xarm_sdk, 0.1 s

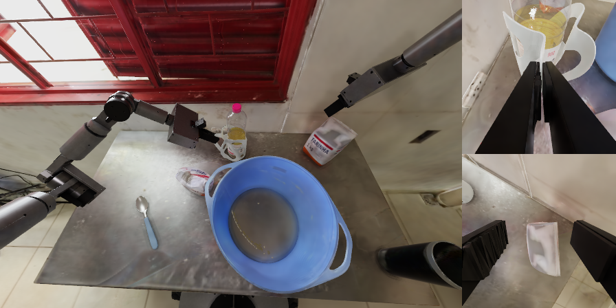R 704 -312 244, 31 16 -94, 51 -86 3, 72. L 663 93 118, 10 -76 -64, -98 -18 7, 3. Base. Head 3 57. Camera 297 1 580, 54 5 -84, 5 -100 -2
right.set_servo_cartesian([704.4, -312.4, 243.6, 178.4, -20.4, 31.1])
right.set_gripper_position(844)
left.set_servo_cartesian([662.6, 92.6, 118.2, 173.6, -49.9, -74.4])
left.set_gripper_position(33)
base.move(0.0, 0.0, 0.0)
head.move(2.9, 57.3)

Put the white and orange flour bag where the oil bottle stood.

right.set_servo_cartesian([687.8, -336.2, 211.8, 179.8, -20.0, 33.4])
right.set_gripper_position(850)
left.set_servo_cartesian([662.7, 92.7, 118.2, 173.6, -49.9, -74.5])
left.set_gripper_position(0)
base.move(0.0, 0.0, -0.1)
head.move(2.7, 57.1)
